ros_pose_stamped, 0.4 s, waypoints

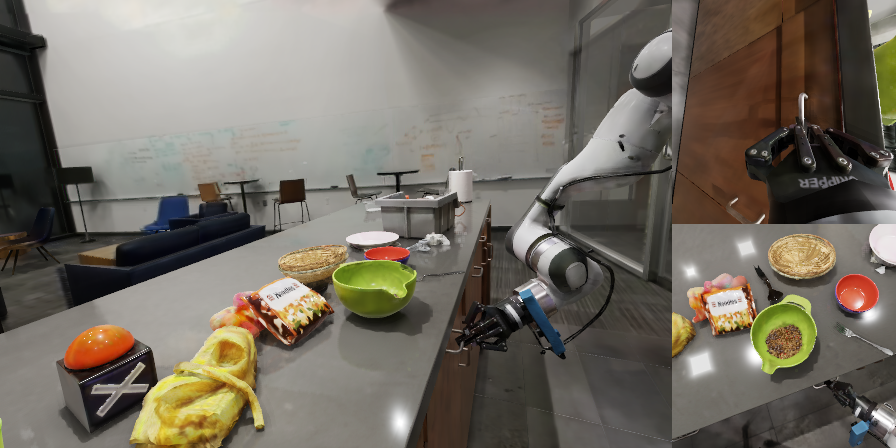R 522 74 -103, 33 84 -44, 39 31 87, 10. Camera -17 615 341, 90 -39 -19, -41 -91 -8
pose: {position: {x: 0.5223, y: 0.0739, z: -0.1030}, orientation: {x: 0.263, y: 0.807, z: 0.527, w: 0.030}}
gripper: {position: 0.0097}

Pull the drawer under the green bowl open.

pose: {position: {x: 0.4528, y: 0.0188, z: -0.1030}, orientation: {x: 0.262, y: 0.810, z: 0.524, w: 0.028}}
gripper: {position: 0.0001}
